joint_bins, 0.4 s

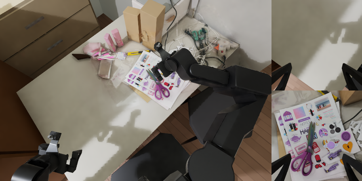R joints -78 76 59 -119 -81 -40 89, 505 -379 126, 43 1 -90, 1 -100 0, 99. L joints 86 -53 -63 127 93 24 -89, 468 157 138, 27 -31 -91, -77 -64 -1, 99. Torso joints 220. Base. Camera 278 -102 722, 34 -17 -92, -62 -78 -9

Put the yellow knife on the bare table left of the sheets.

128 128 128 128 128 128 128 252 128 128 128 128 128 128 128 252 128 140 123 128
